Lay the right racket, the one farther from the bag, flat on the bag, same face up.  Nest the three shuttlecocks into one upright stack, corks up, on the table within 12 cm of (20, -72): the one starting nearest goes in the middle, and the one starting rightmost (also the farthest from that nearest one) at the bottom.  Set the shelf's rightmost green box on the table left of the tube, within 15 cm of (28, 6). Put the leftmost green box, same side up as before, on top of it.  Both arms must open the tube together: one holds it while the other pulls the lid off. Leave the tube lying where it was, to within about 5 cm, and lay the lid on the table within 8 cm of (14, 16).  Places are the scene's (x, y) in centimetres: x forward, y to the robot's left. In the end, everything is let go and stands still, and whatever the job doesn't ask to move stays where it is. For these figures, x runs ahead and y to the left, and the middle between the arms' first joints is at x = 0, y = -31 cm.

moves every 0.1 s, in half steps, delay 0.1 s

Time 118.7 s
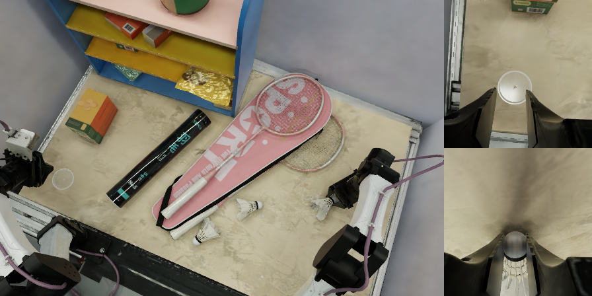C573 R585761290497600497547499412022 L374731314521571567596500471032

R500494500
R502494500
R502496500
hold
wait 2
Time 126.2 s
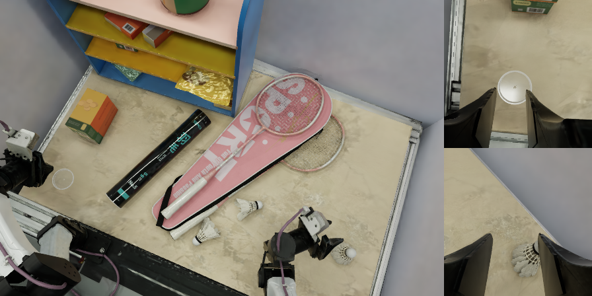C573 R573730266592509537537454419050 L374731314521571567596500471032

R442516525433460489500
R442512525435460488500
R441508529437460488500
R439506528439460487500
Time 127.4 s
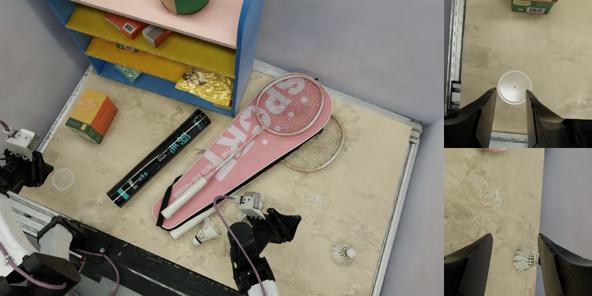C573 R543734276562535570552415496050 L374731314521571567596500471032

R436500501445458482500
R437502495445458480500
R438504493445458480500
R439508489444458478500
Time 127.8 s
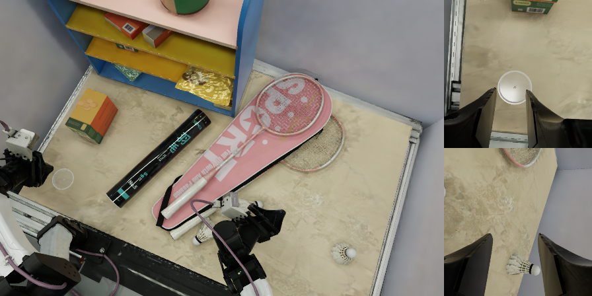C573 R532733277550546574546414522050 L374731314521571567596500471032

R439510487444458478500
R440508483444456478500
R441508481444456478500
R444506478446456476500
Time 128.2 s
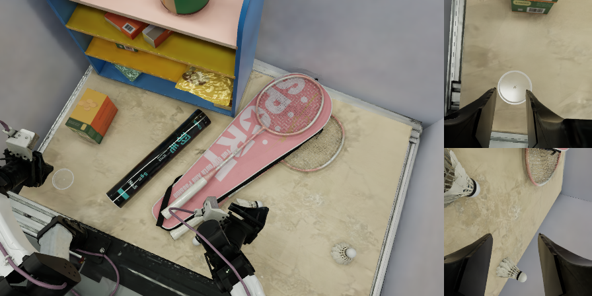C573 R522734277539557572533418547050 L374731314521571567596500471032

R444506476446454476500
R445506472446454476500
R445504472446454476500
R446504470447454474500
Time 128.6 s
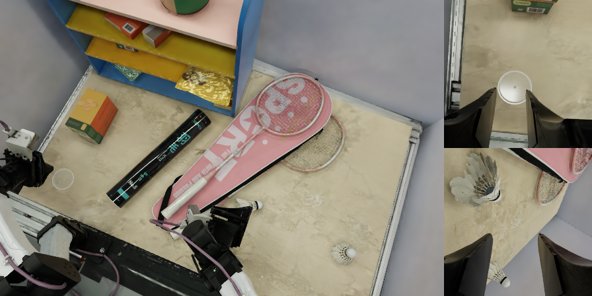C573 R511735276529568567516428567050 L374731314521571567596500471032

R449504467447454474500
R452504461447454474500
R454502460447454474500
R455502458447452474500
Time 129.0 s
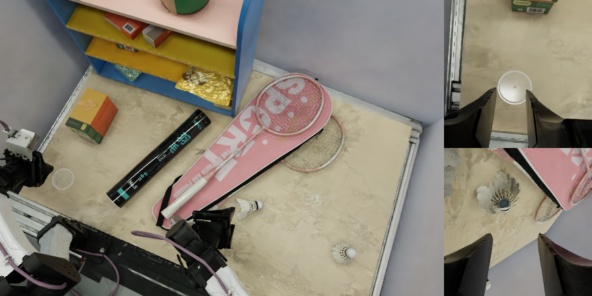C573 R501736274521579558496441581050 L374731314521571567596500471032

R456502454447452474500
R459502451447452472500
R461500449447452472500
R464498448447452472500
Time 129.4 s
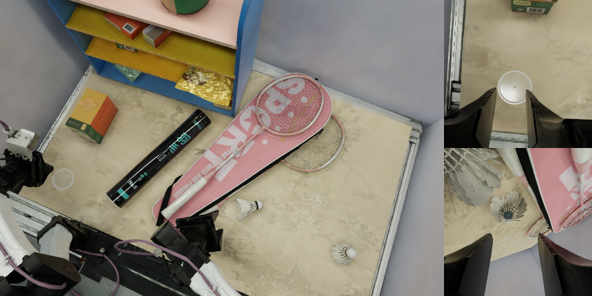C573 R491737271517587547474458587050 L374731314521571567596500471032

R468498447447452472500
R471496443447452472500
R473496442447452472500
R479510443449456473500
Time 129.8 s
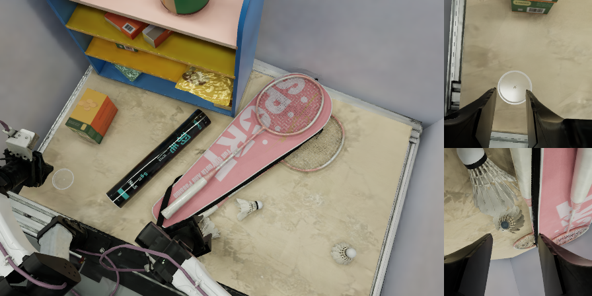C573 R483737267515593534454476585050 L374731314521571567596500471032

R488518448454460476500
R498524450458466477500
R508512459467476482500
R512508468477482486492
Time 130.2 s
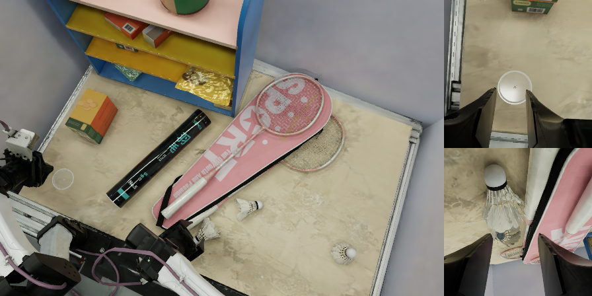C573 R478742263517596523440492580050 L374731314521571567596500471032

R515506475482488489492
R516508477484490490494
R518512478484492490500
R520518476484492488500
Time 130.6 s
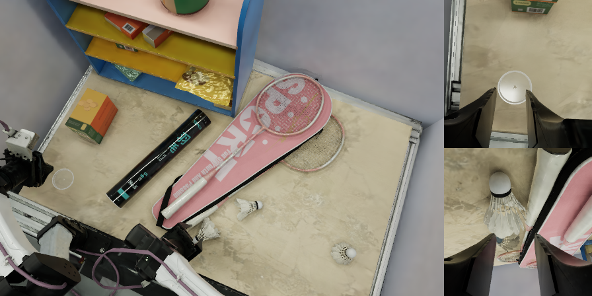C573 R478743263517596521439493579042 L374731314521571567596500471032

R521522474484492488500
R523522475484494488500
R523516475486494488500
R520510476486494488500
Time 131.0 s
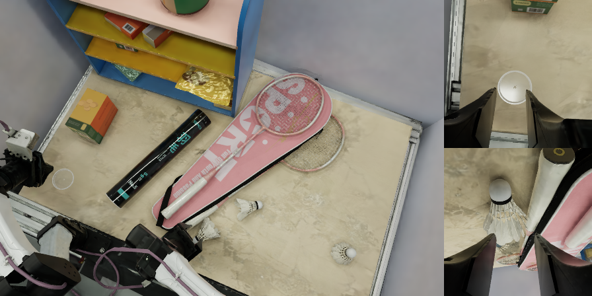C573 R477746263517596521438494578042 L374731314521571567596500471032

R523504475486494488500
R523502475486494488500
R523502475486494488500
R525502475486494488500
R522502477486494488500
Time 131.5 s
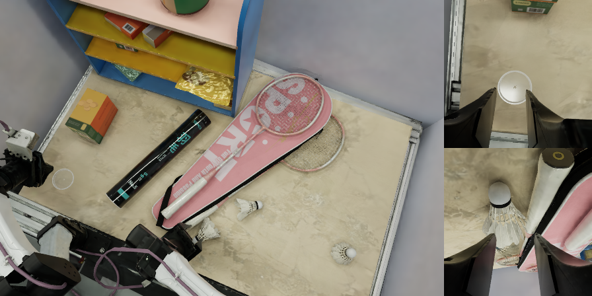C573 R477746262516596521438494578042 L374731314521571567596500471032

R522500479488496489500
R519498482490496489500
R516498487494498492500
R510498494
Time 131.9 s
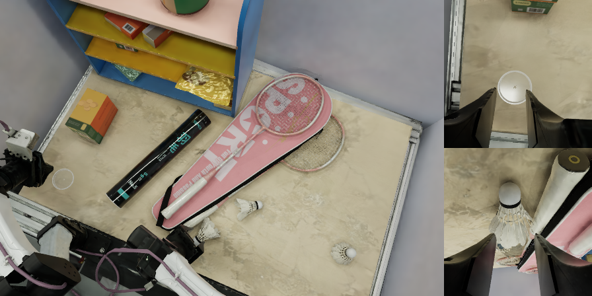C573 R479746260520597517436500577042 L374731314521571567596500471032

R504498499
hold
hold
hold
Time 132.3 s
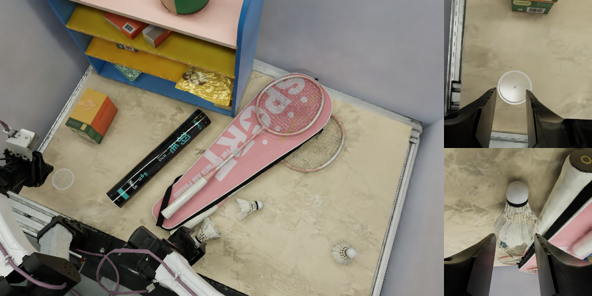C573 R480746259521596516436502576042 L374731314521571567596500471032

R497500503
R497500503
R497500503
R497500503
R497500503
hold
R494518500
R490538498501502502500
R492538498
R495544497
R492538498
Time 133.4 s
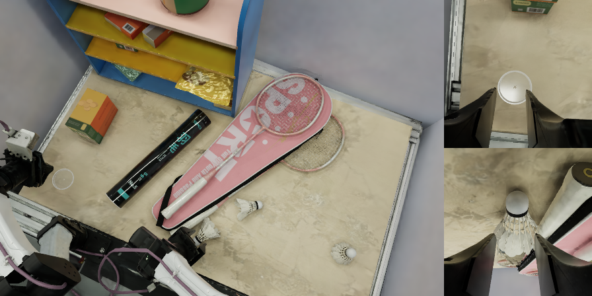C573 R480751259522596515435503576042 L374731314521571567596500471032

R492538500
R492532498
R494528499
R494524499
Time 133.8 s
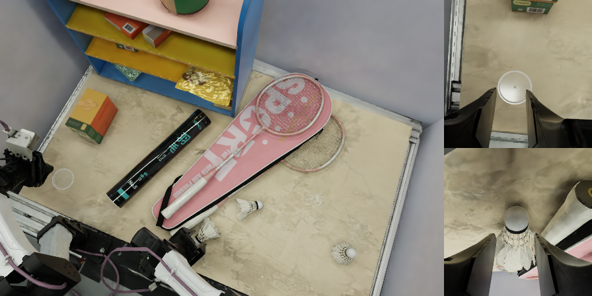C573 R480755259522596515435502576042 L374731314521571567596500471032

R494524499
R497526497
R497526497
R497522497
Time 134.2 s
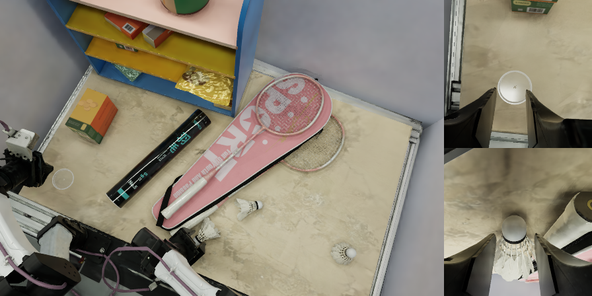C573 R479758259521596516435502576042 L374731314521571567596500471032

R497516497
R497510497
R499506496
R499506496
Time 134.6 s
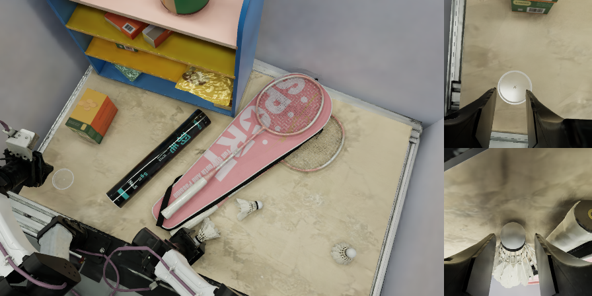C573 R479760260521596516435501576042 L374731314521571567596500471032

R501506494
R499504496
R499502496500504500460
R498500500500502500460
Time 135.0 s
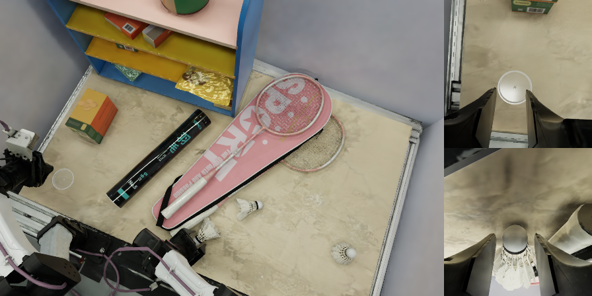C573 R479760259521596516436501577028 L374731314521571567596500471032

R498500500500502500472
R500500502500500500479
R500500502500500500479
R500500502500500500479
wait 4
R500470500502502500490
R500442498506506501490
R503398497509510504490
